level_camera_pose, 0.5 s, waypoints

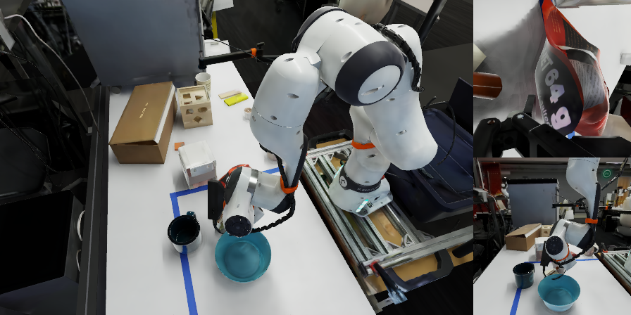R 12 813 561, 2 59 81, 3 -81 59, 89. Camera 871, 0 76 64, 100 0 0
R503703390502559581503419559089

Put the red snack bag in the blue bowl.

R503704390502560580503420559089
